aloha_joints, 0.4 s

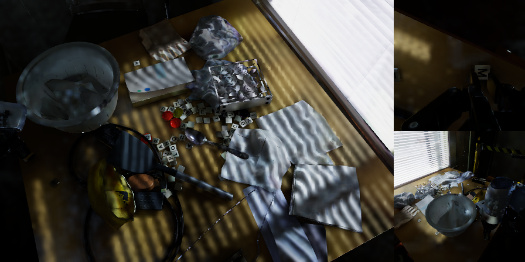R joints 13 22 8 -145 -15 166 37, 401 187 19, -2 -1 -100, 1 100 -1, 17. Camera 465 -397 768, 34 31 -89, 64 -77 -3
[0.235, 0.386, 0.143, -2.533, -0.265, 2.904, 0.651, 0.20]

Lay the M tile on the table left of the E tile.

[0.248, 0.393, 0.132, -2.534, -0.276, 2.933, 0.660, 0.00]
